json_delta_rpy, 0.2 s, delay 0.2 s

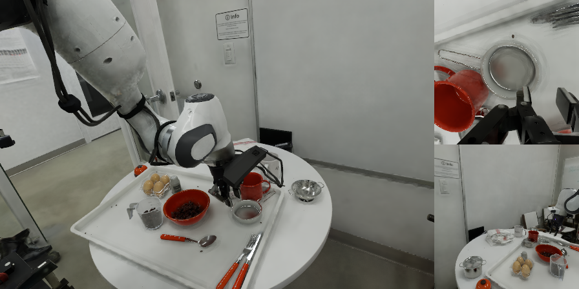R 617 -193 116, 19 -4 -98, -96 23 -19, 32. Camera 133 -518 585, 73 53 -43, 53 -84 -13

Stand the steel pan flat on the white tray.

{"arm": {"position": {"x": 1.8, "y": -1.9, "z": -2.4}, "rotation": {"roll": -0.1, "pitch": -0.1, "yaw": 0.8}, "grip": 0.38}}
